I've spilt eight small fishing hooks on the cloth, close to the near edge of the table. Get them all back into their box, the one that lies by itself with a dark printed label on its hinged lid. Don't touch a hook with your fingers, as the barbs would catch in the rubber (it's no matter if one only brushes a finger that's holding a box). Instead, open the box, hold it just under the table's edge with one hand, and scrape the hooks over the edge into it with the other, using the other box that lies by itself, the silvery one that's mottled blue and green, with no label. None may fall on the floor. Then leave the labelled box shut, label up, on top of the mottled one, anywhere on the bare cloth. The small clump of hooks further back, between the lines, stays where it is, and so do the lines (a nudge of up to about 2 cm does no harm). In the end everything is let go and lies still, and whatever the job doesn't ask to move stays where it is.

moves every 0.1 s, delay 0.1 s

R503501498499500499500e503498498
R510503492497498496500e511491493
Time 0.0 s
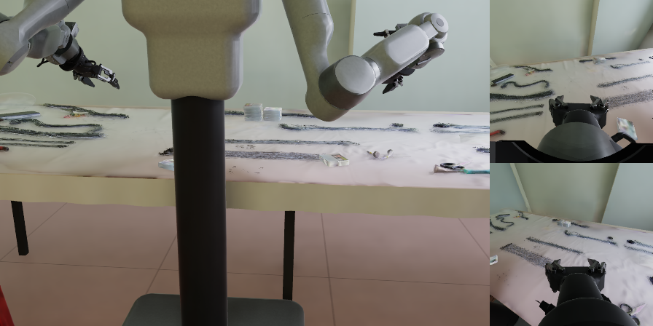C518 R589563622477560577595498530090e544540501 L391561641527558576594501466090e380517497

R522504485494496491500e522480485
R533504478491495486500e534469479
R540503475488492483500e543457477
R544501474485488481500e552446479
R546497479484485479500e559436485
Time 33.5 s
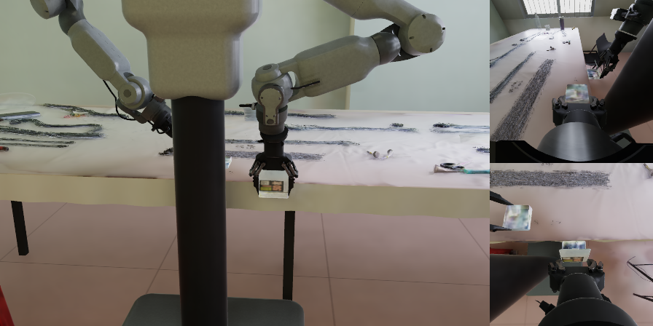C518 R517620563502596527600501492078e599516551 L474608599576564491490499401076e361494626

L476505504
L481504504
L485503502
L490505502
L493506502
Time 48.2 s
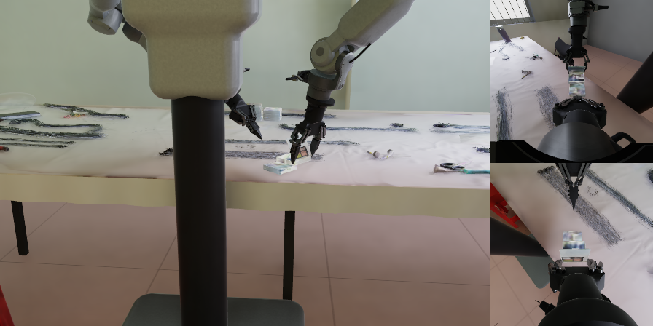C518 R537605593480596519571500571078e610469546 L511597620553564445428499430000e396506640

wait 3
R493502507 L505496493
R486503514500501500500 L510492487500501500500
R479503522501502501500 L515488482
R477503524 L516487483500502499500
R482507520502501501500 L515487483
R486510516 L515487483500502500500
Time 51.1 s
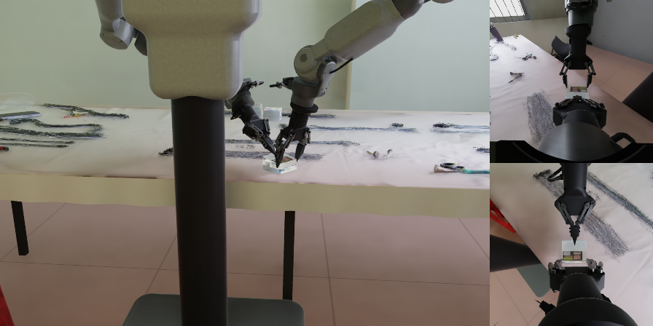C518 R528611601480596521573500569078e609484553 L521606609552564443427499432000e405517637

L499505499e500508495
L499506500e501509494
L500504500
L500502501
hold
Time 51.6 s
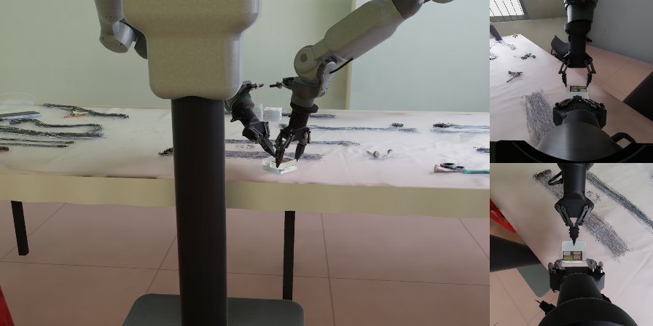C518 R528611601480596521573501569078e609484553 L521608609551564443426499432000e405519636

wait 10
L500501500
L500503500
L500502500
L499502500
L499502500
L499502500
L499502500
L499502500
L499502500
L499502500
L499502500
L499502500
L499502500
L499502500
L499502500
R501501499499500499514 L496493504500501500514
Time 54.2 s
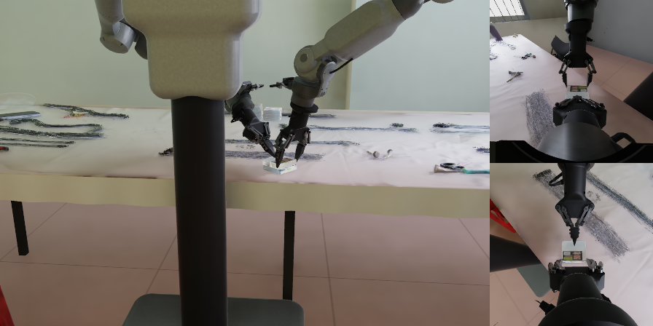C518 R528611601480596521573501569078e609484553 L521608609552564443426499432000e405519636

R501501499499500499511 L493484507500501500507
R500499502500501500509 L490478512500500500519
R499498503 L491475513500500499514
R500498502 L490476513500500499534
R499499501 L489477514500500499526
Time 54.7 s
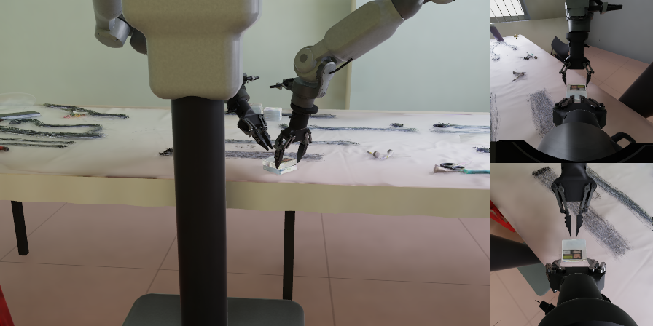C518 R528612601481596520573501568088e609484553 L517602614551565443426499433023e400515637

R500489500 L489478514500501499539
R501480499 L489478514500501499527
R505472497501497500500 L489478514500500499539
R508469494500495500500 L489479514500500499526
R511471493500494499500 L494485508500500499516
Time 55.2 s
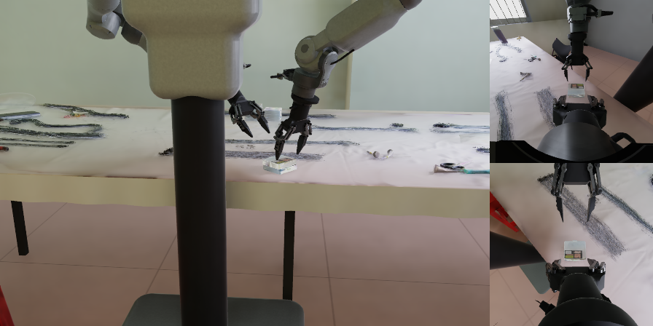C518 R528604599479596519571501570088e610478550 L510593621551565443426499433079e394509639

R511476495501494499500 L500492503
R509481494501495499500 L501495498
R508487496501497499500 L501496499
R505489497500497500500 L501496499
R505491497 L501496499
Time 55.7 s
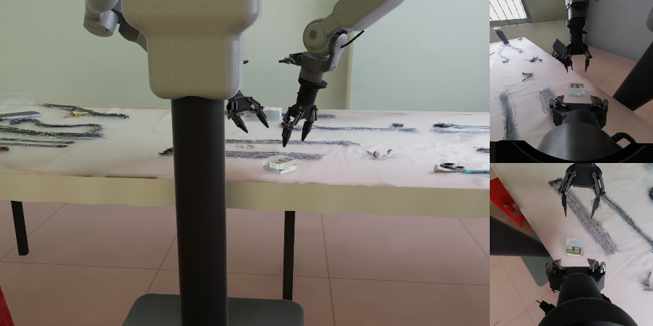C518 R532594596478596517564501577088e609466542 L509591622551565443426499432088e392508639

R505491499500498500500 L501497499
R503493499
R503494500501498500500
R502495499
R503495498500499499500
